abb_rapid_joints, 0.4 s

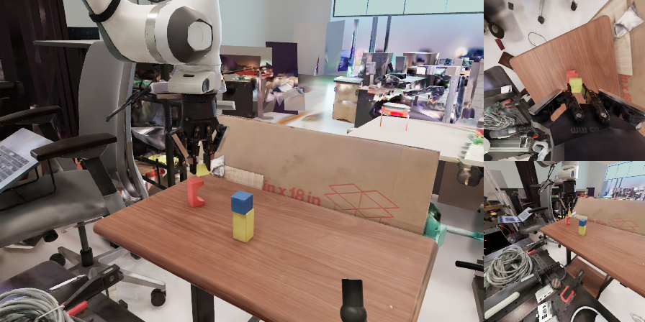R joints 27 28 -11 -108 8 134 121, 602 185 95, -2 2 -100, 94 -34 -2, 29. Camera 91 -318 369, 75 57 -34, 61 -80 0
MoveAbsJ [26.8,27.8,-11.0,-108.0,8.1,134.4,121.2], vmax, fine, tool0;
g_MoveTo 29.2;

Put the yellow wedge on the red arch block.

MoveAbsJ [29.2,27.7,-11.9,-108.0,6.5,134.7,125.0], vmax, fine, tool0;
g_MoveTo 0.2;
